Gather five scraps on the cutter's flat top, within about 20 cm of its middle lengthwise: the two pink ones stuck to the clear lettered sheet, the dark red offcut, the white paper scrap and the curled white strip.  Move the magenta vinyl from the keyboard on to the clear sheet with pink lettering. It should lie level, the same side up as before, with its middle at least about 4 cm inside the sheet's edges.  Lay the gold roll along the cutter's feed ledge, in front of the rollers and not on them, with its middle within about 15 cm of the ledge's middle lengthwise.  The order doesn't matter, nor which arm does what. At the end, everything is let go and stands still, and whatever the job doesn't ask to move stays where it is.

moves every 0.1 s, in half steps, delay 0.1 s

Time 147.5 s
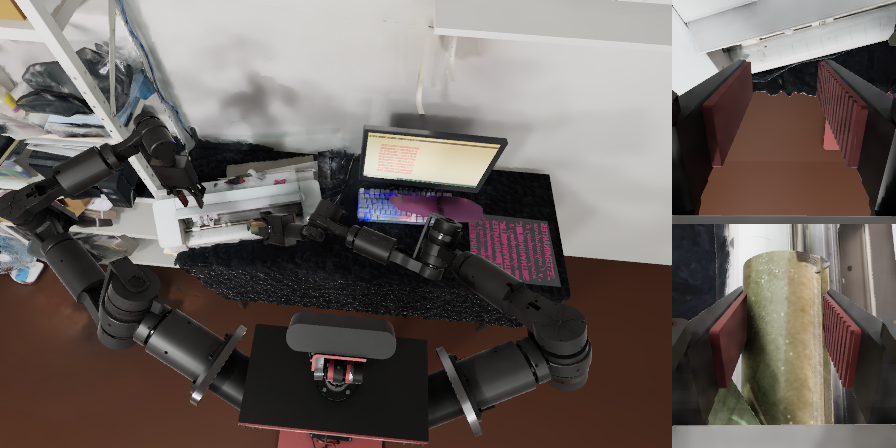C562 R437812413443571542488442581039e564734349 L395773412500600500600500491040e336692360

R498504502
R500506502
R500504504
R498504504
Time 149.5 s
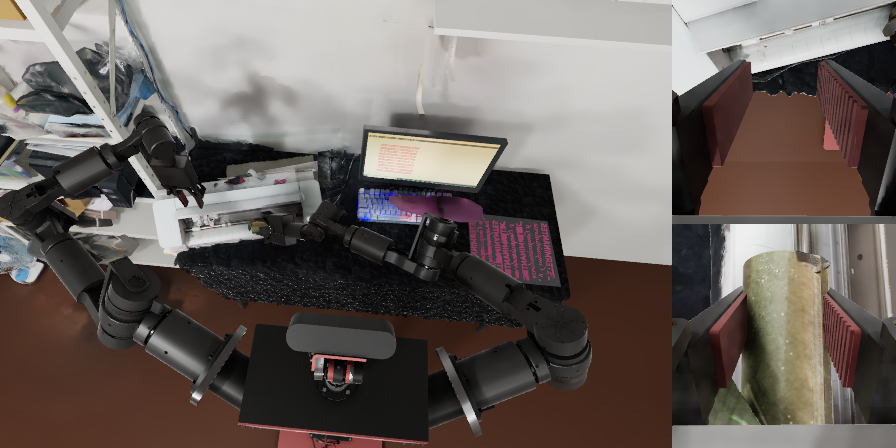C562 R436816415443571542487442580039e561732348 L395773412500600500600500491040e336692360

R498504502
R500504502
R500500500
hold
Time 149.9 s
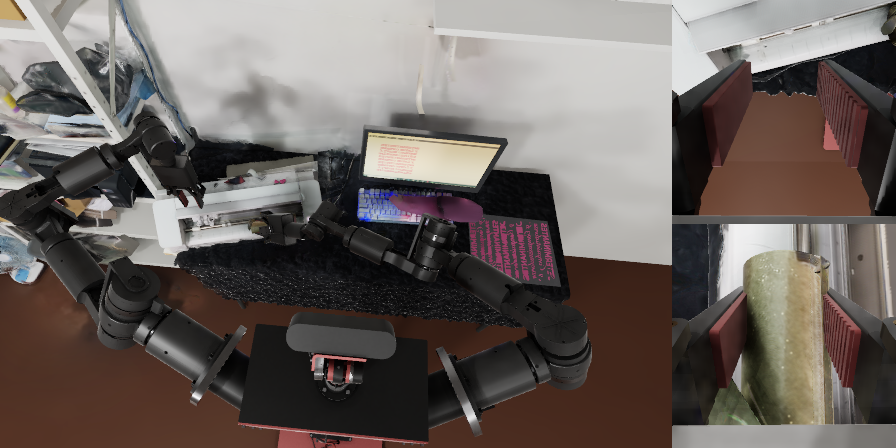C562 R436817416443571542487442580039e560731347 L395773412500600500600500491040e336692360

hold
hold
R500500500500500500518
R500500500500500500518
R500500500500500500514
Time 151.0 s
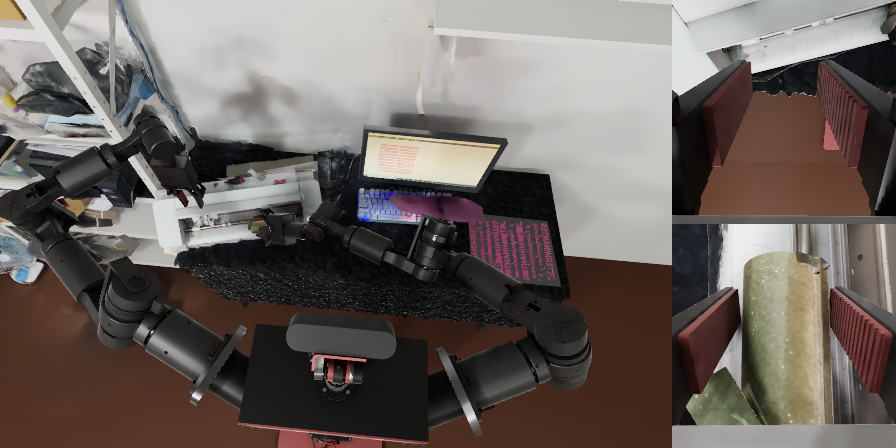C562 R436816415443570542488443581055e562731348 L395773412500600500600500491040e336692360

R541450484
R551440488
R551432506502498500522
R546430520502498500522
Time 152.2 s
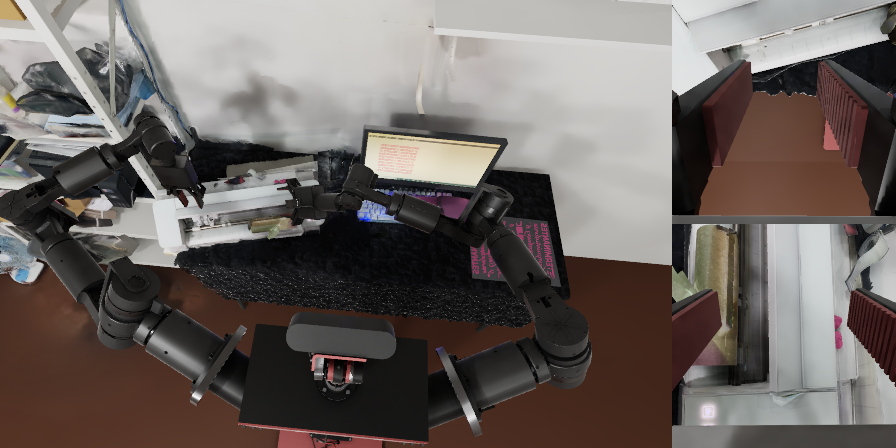C562 R460780420442570542488442580075e591723367 L395773412500600500600500491040e336692360

hold
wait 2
R525512516496504498500e512504501
R595546554486518497500e551522504
R689588592475532494500e602542499
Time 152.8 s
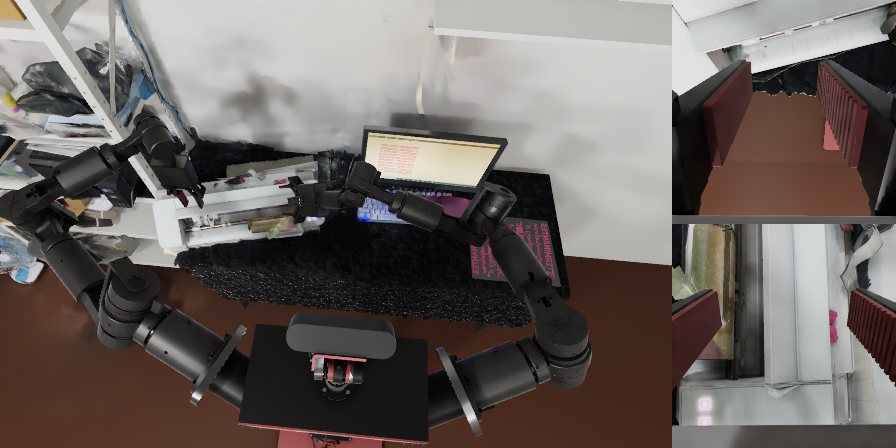C562 R464781422444571541489444582075e595723368 L395773412500600500600500491040e336692360

R773620611469542489500e644552490
R678578567479528494500e591530490
R701578553481530492500e601526481
R781594548475538488500e640528466
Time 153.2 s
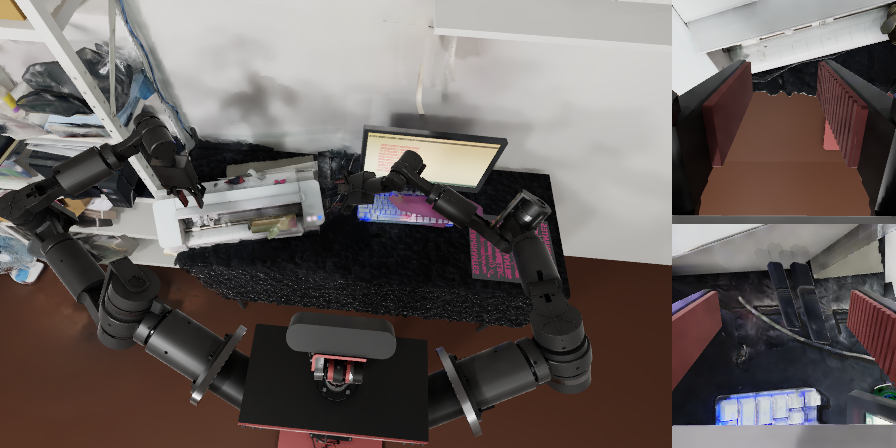C562 R507800440458582540507460591075e617731366 L395773412500600500600500491040e336692360

R706568536483528489500e598516473
R680550514487522491500e584508471
R697544505487522491500e595504464
R669538503489520491500e576498471
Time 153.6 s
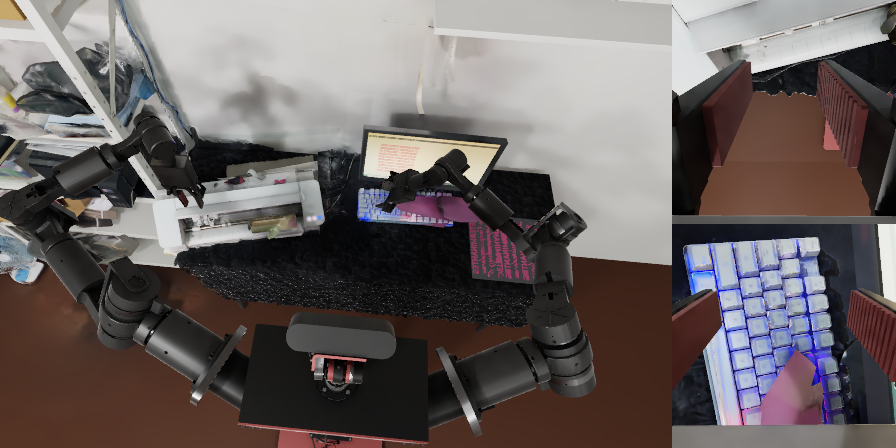C562 R551813446471589536523470592075e636734361 L395773412500600500600500491040e336692360

R568514500496508496500e529498487
R512502499
hold
hold
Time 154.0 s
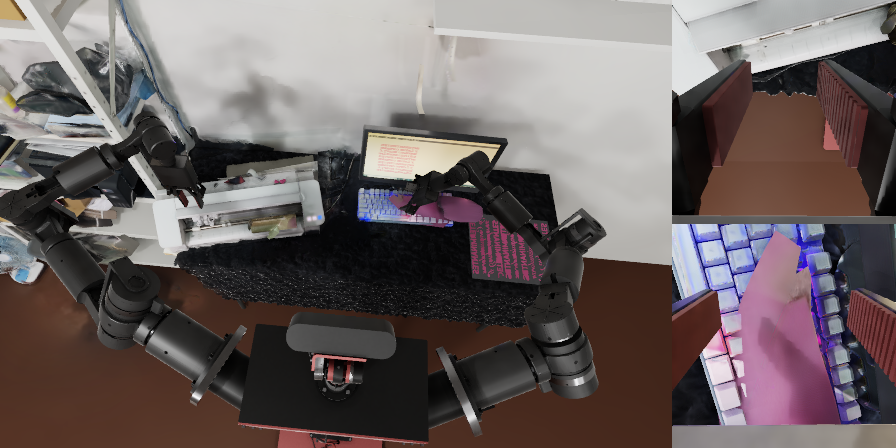C562 R567817446477591534528472592075e645734357 L395773412500600500600500491040e336692360

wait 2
R498508502
R496516502
R496516500
R496514500
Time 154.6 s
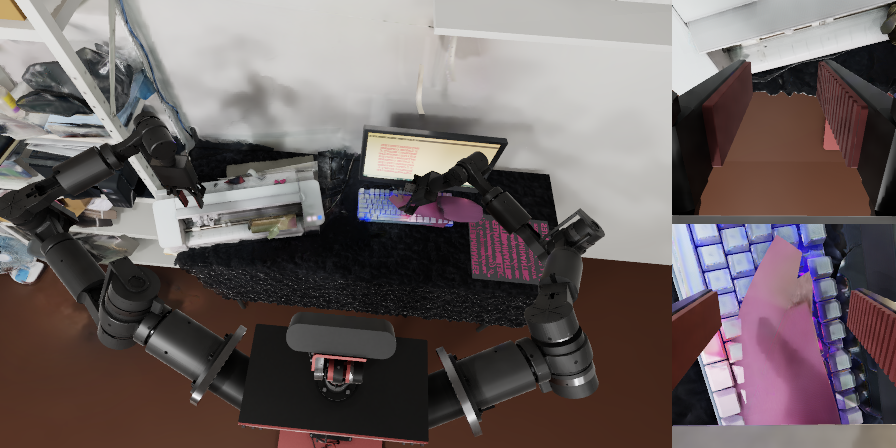C562 R566818446476591535528472592075e644735357 L395773412500600500600500491040e336692360

R496514500
R498512500
R500510500
R500510502
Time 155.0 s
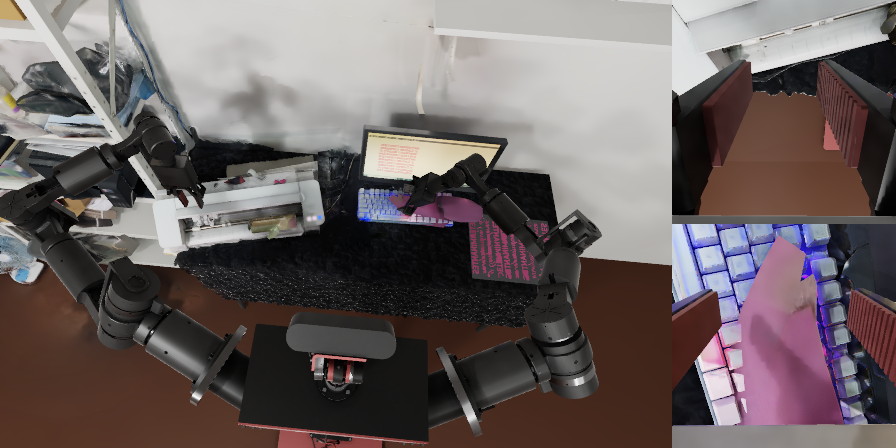C562 R565820446476591535528472592075e643736357 L395773412500600500600500491040e336692360

R500510502
R500510500
R500508500
R502508500
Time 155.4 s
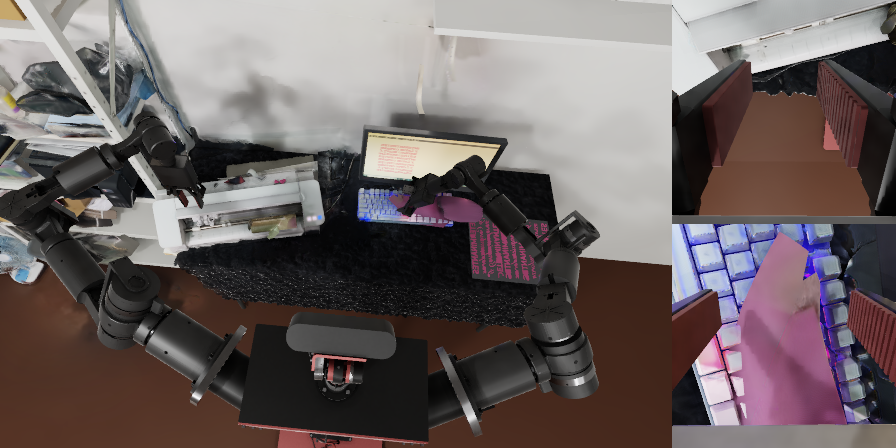C562 R565822447476591535528472592075e643737357 L395773412500600500600500491040e336692360

R502506500
R500506500
R500506500
R500506500
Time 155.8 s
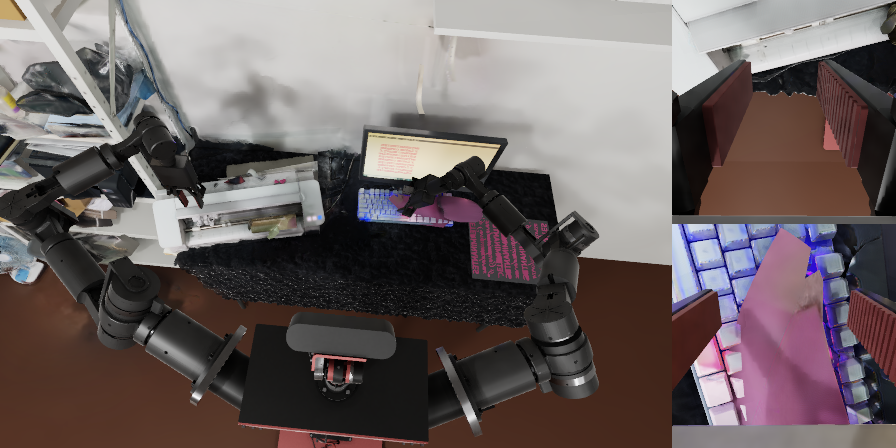C562 R565823447476591535528472592075e643737357 L395773412500600500600500491040e336692360

R500506500
R500506500
R500506500
R502506500
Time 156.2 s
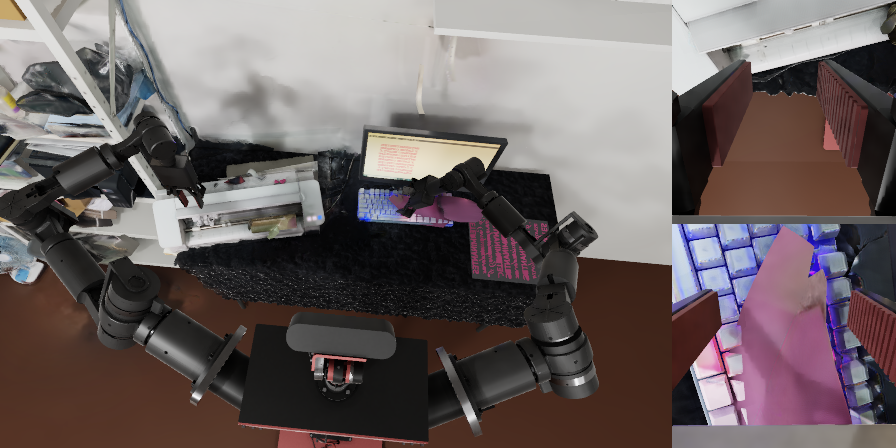C562 R565824447476591535528472592075e642738356 L395773412500600500600500491040e336692360

R502506502
R500506502
R500504500
R500502500
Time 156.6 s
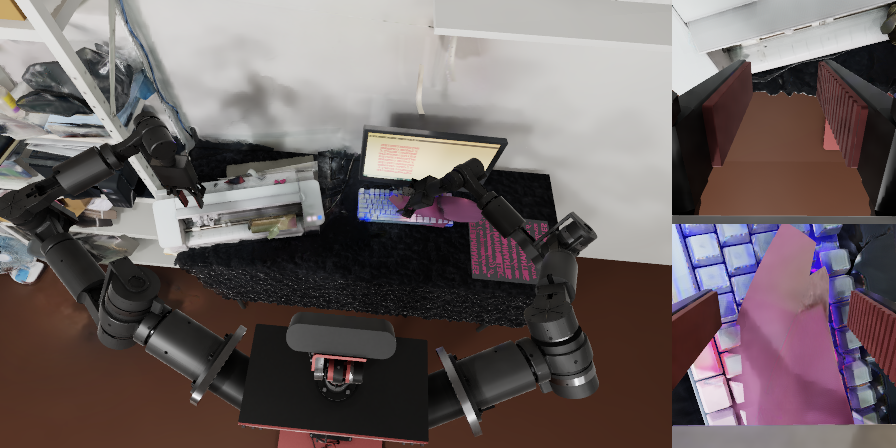C562 R565825447476591535528472592075e642738356 L395773412500600500600500491040e336692360

R500502500500500498495
R500502500500500498495
R500502500500500500490
R500500500500500500490
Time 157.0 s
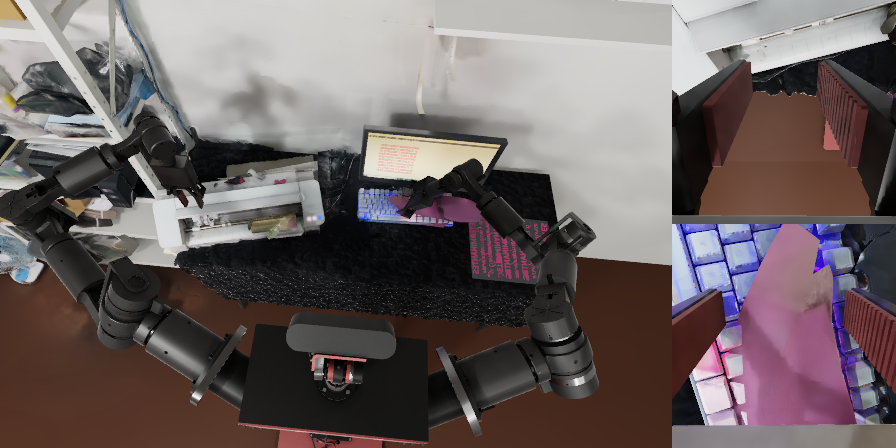C562 R565826447476591535528472592070e642738356 L395773412500600500600500491040e336692360

R500500500500500500490
R500500502500500500490
R502500502500500500490
R502500500500500500490
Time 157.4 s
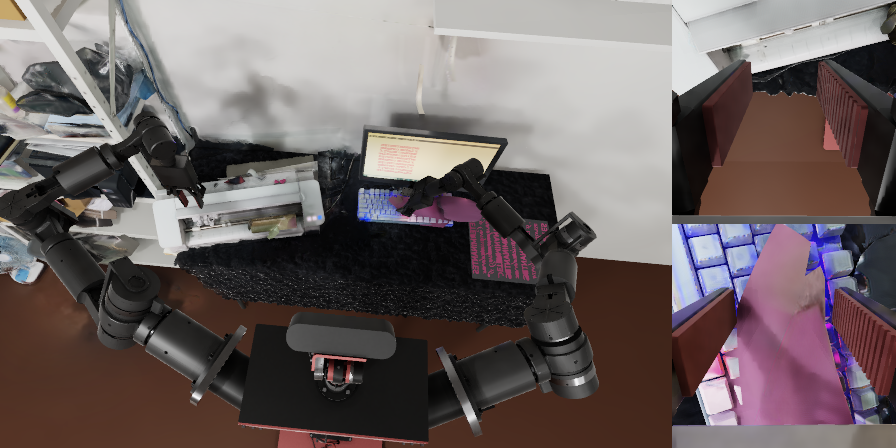C562 R565825447476591534528473592058e642738356 L395773412500600500600500491040e336692360

R500500500500500500490
R500502500500500500490
R500502500500502498495
R500500500500502498495
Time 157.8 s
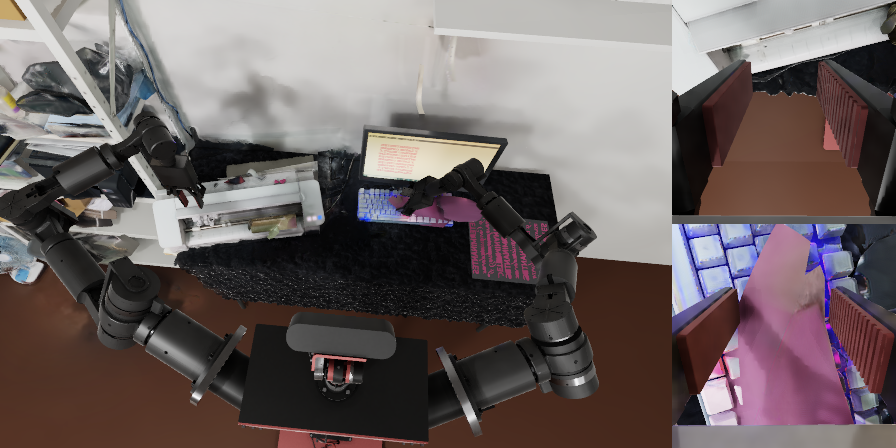C562 R565825447476591534528473592056e642738356 L395773412500600500600500491040e336692360

R502500502502500500495
R500502502502498500505
R500502500
hold
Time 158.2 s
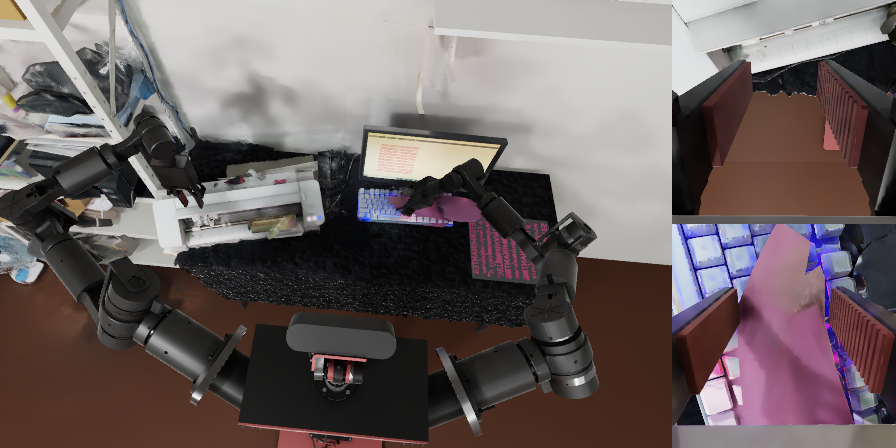C562 R565825447476590535528472592056e642738356 L395773412500600500600500491040e336692360

hold
R502488498
R502476496
R500484498
R500496500
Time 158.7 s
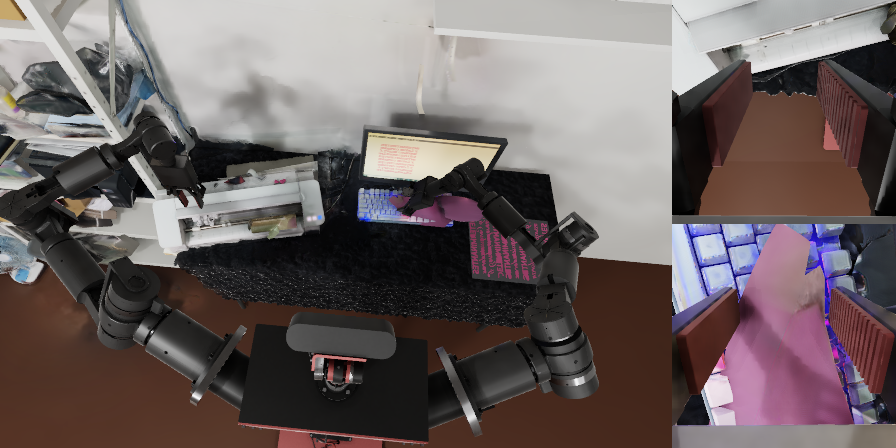C562 R565824446476591535527472592056e643738356 L395773412500600500600500491040e336692360

hold
hold
R507478493
R515456487
R531440483
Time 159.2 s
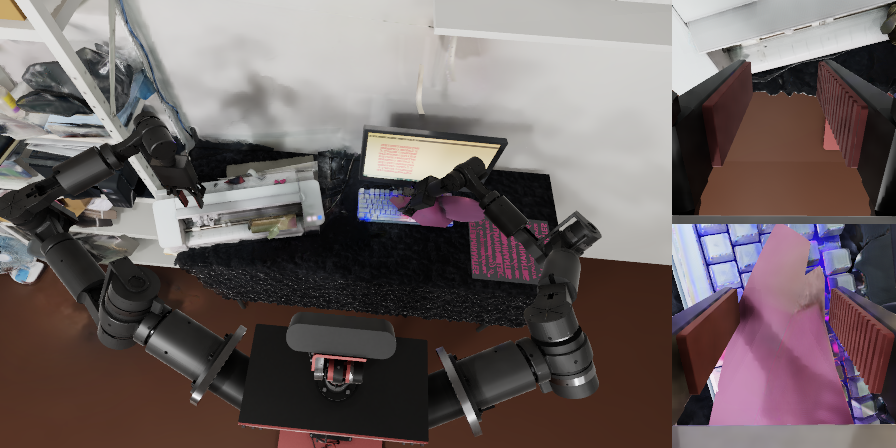C562 R566821445476591535527472592056e645736356 L395773412500600500600500491040e336692360

R542432480
R539442485
R531454487
R518476494
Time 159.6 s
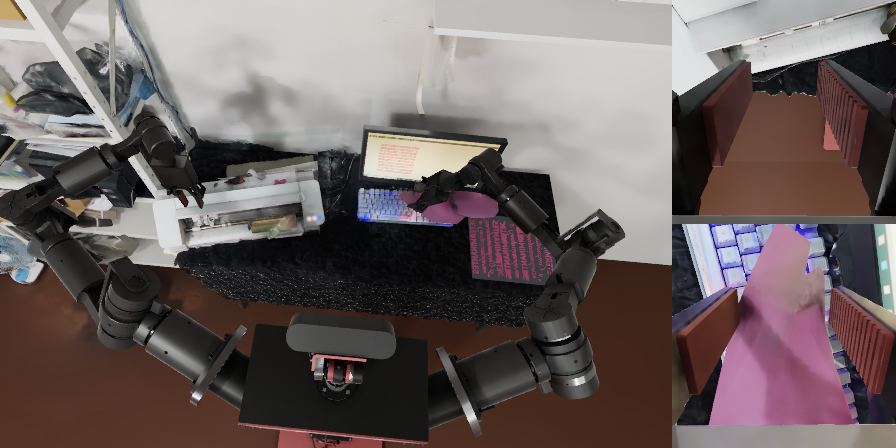C562 R573808441476591535527472592056e653729355 L395773412500600500600500491040e336692360

R506494499
hold
hold
R510508495e508498495
R537524483496498502500e530492481
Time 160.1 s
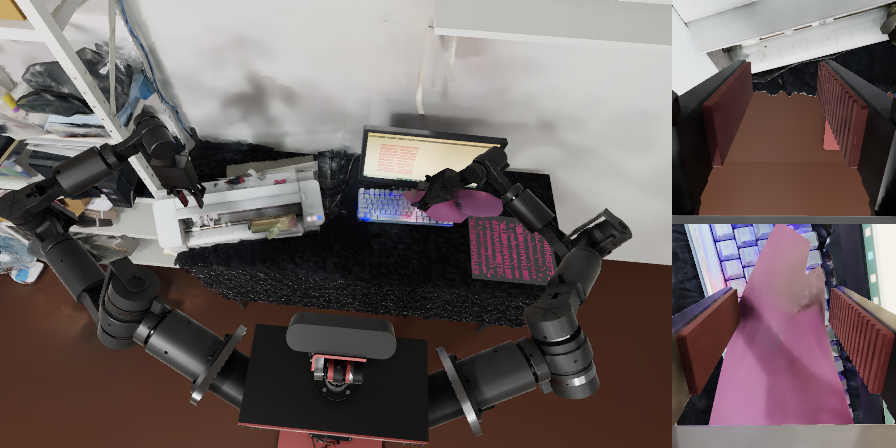C562 R575806440476591535527472592056e658727353 L395773412500600500600500491040e336692360

R571540468494498503500e557482463
R604552453492498503500e578468447
R625556439492498503500e589450436
R641552432492502503500e588432430
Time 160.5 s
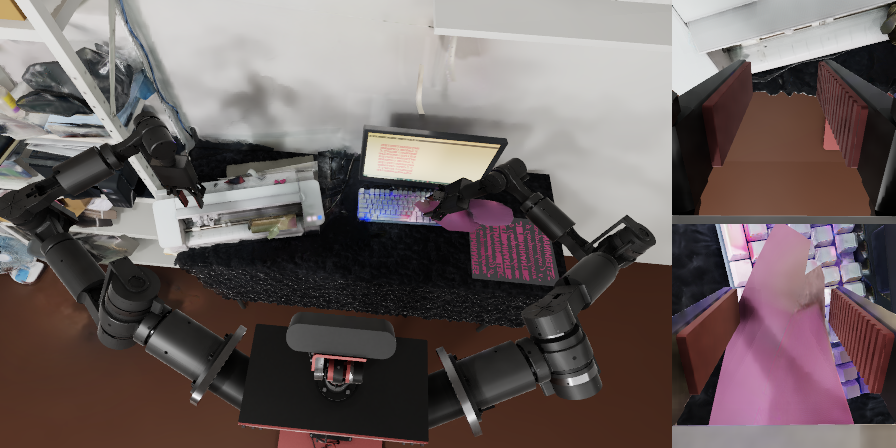C562 R590814433473591531525476594056e668722346 L395773412500600500600500491040e336692360

R644540427494502499500e578416433
R641528432494504497500e563408440
R629518439496506496500e544406452
R612508452498508496500e529414463
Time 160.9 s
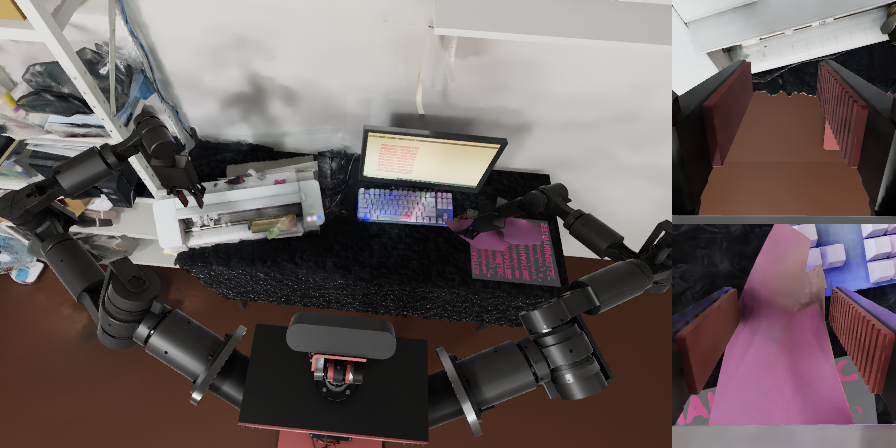C562 R617821420472592528526479594056e683706333 L395773412500600500600500491040e336692360

R585502464497504494500e516432477
R552502477e507460487
R521502490e503484494
R506500497
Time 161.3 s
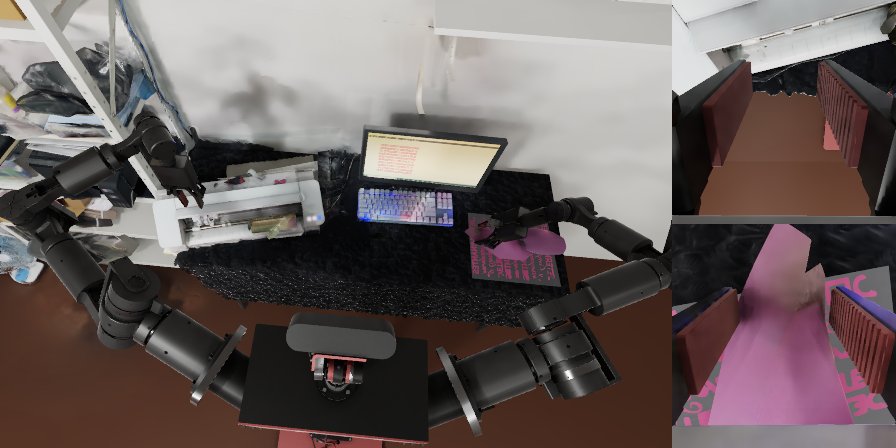C562 R632822413476593527528480594056e686694329 L395773412500600500600500491040e336692360

hold
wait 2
R500508500
R500516500502502500500
R498518500
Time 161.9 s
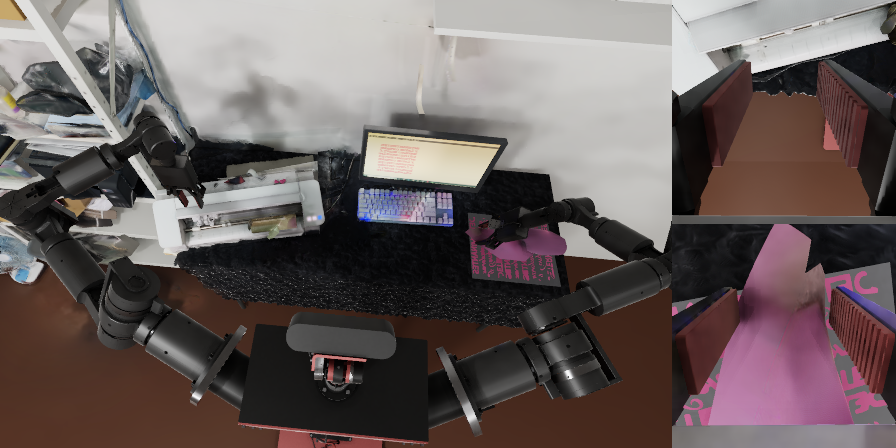C562 R632823413476593527528480594056e686694328 L395773412500600500600500491040e336692360

R500516500
R500514500
R500514500
R500512498
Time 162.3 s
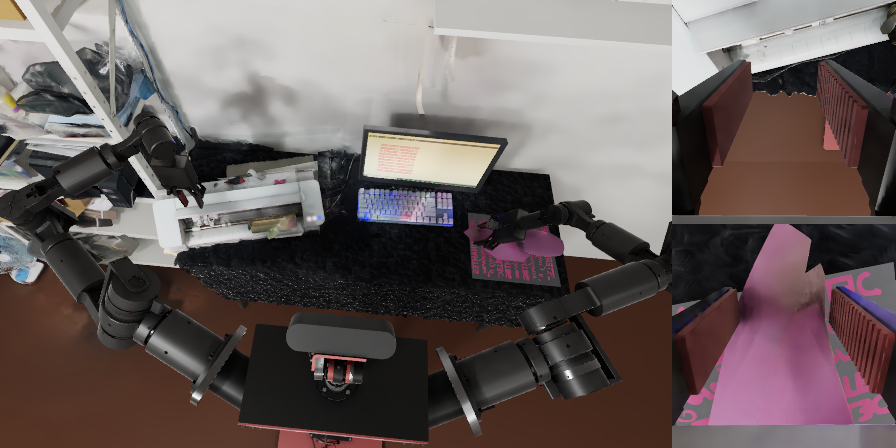C562 R632826413476593528529479594056e686697328 L395773412500600500600500491040e336692360

R500508498
R500508500
R500508502
R500508500
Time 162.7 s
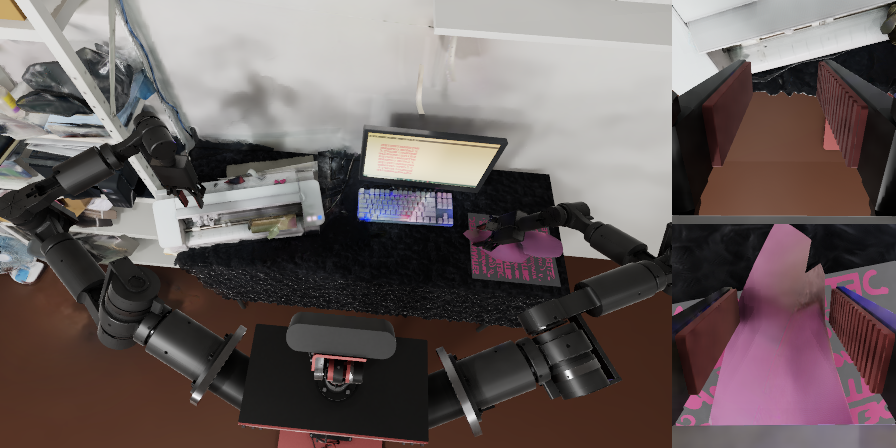C562 R632827413476593528529479594056e686699328 L395773412500600500600500491040e336692360

R500508500
R500508500
R500506500
R500506498
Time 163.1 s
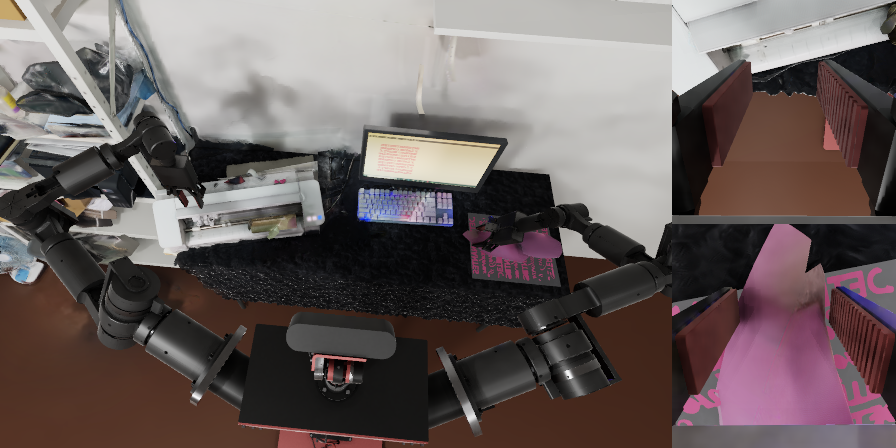C562 R632829413476593528529479593056e686701328 L395773412500600500600500491040e336692360

R500506498
R500506500
R500504500
R500504500
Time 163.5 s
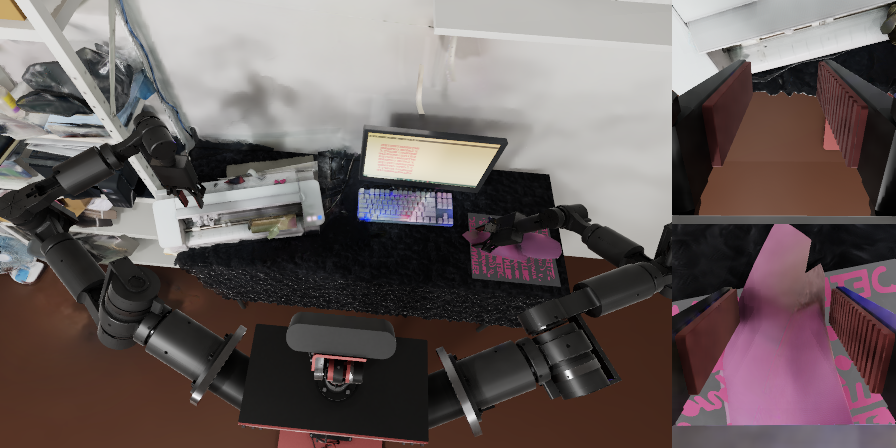C562 R632830413476593528529479594056e686702328 L395773412500600500600500491040e336692360

R500506500
R500506500
R500506498
R500506500
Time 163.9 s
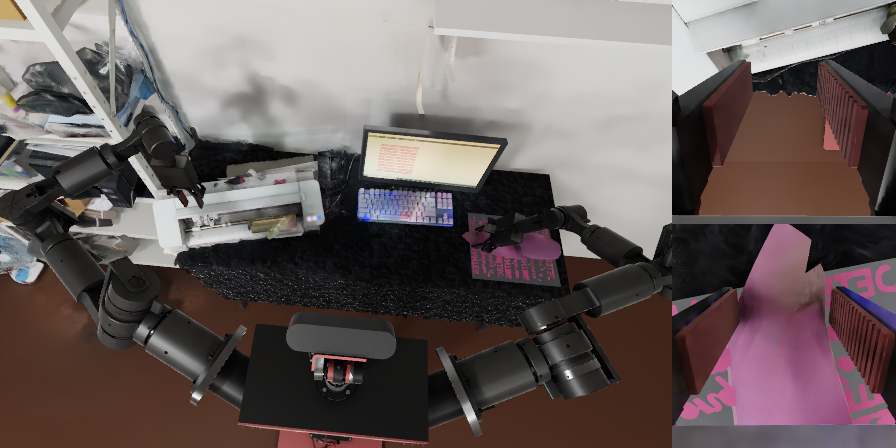C562 R632831413476593528529479594056e686703328 L395773412500600500600500491040e336692360

R500504500
hold
hold
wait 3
R500500500500500500521
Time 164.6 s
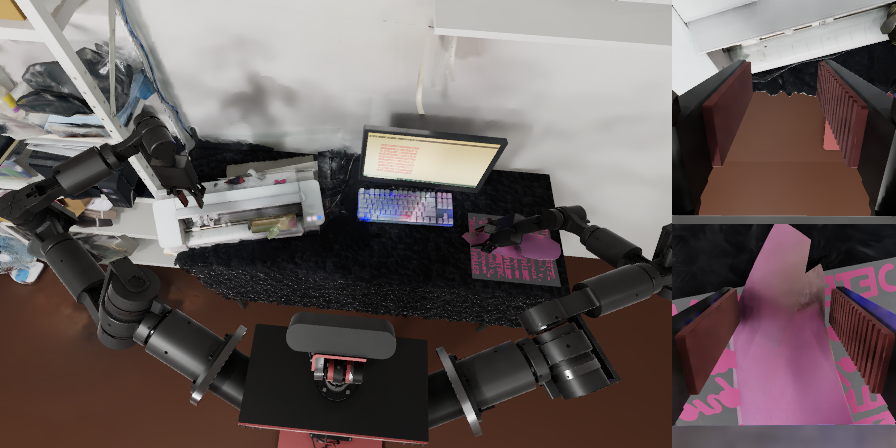C562 R632832413476593528529479594056e686703328 L395773412500600500600500491040e336692360

R500502500500500500521
R500502500500500500516
R500500500500500500505
hold
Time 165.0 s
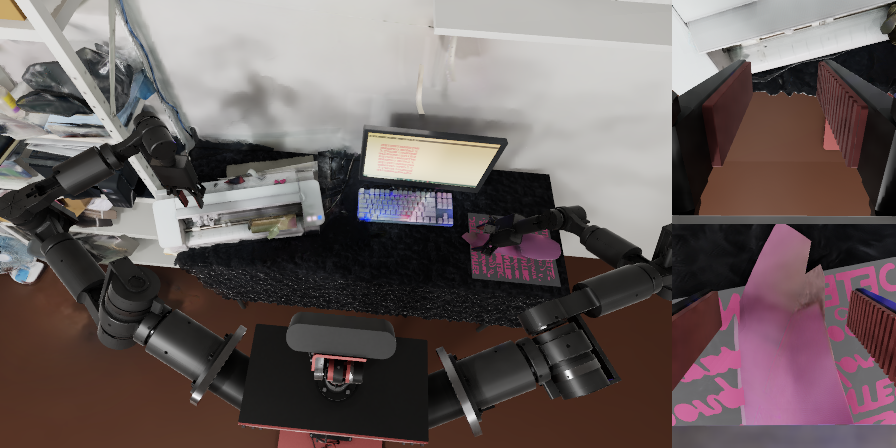C562 R632832413476593528529479594075e686703328 L395773412500600500600500491040e336692360

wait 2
R500476500
R500450500
R502426500
R502410502
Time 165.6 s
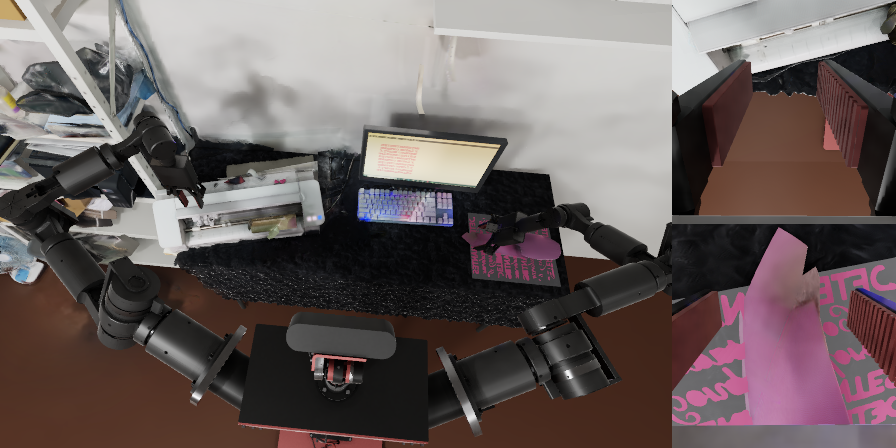C562 R632826412476593527528480594075e686697328 L395773412500600500600500491040e336692360

R502424502
R502442502
R502470502
R502492502
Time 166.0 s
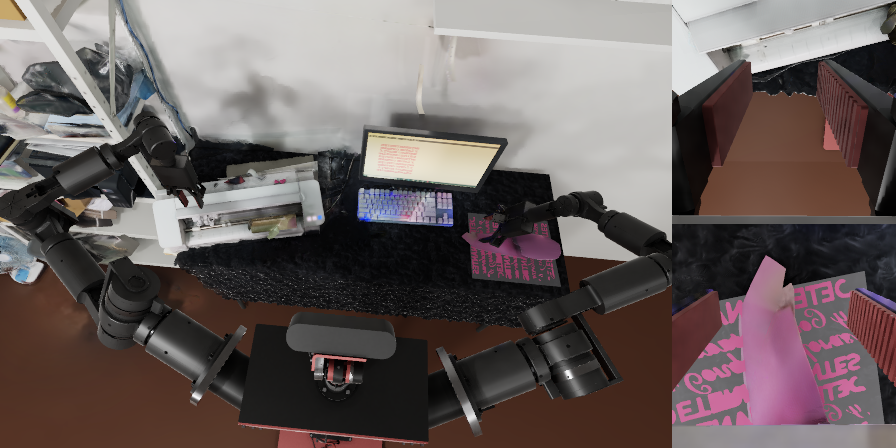C562 R632812413476593528529479594075e686683328 L395773412500600500600500491040e336692360

hold
hold
hold
hold
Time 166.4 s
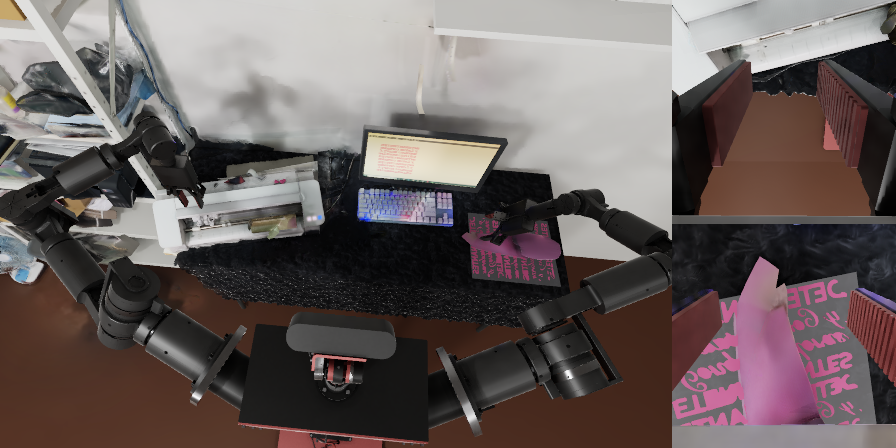C562 R632811413476593528529479593075e685682328 L395773412500600500600500491040e336692360

hold
hold
hold
hold
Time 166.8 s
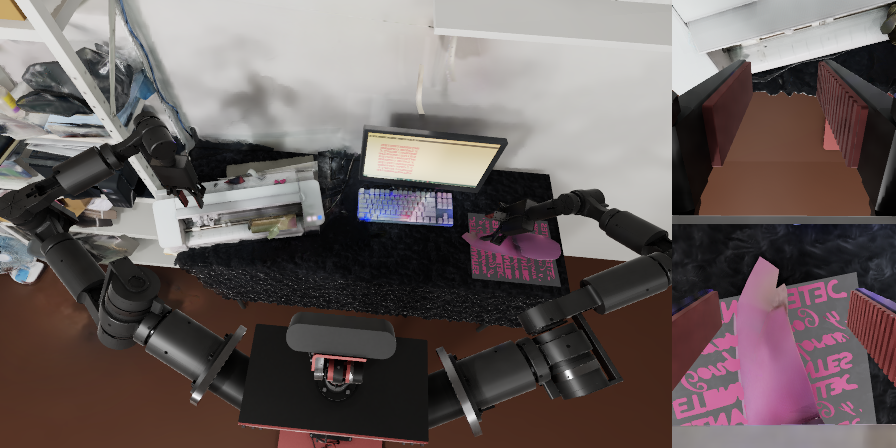C562 R632811413476593528529479593075e685682328 L395773412500600500600500491040e336692360

hold
hold
hold
hold
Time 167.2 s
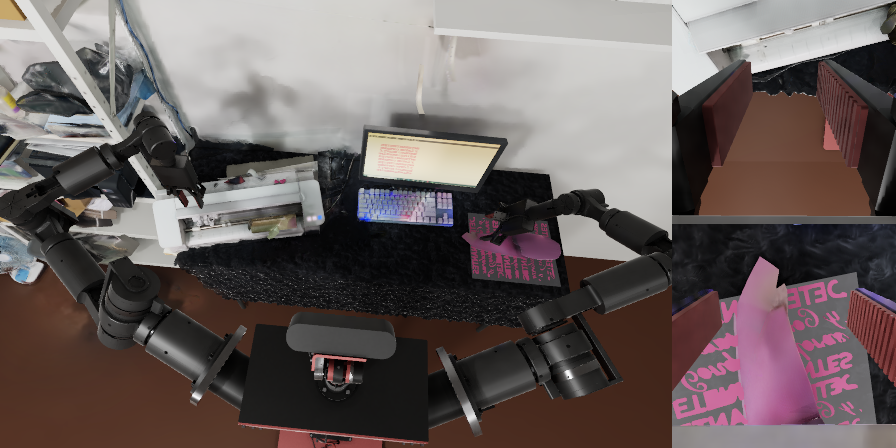C562 R632811413476593528529479593075e685682328 L395773412500600500600500491040e336692360

done
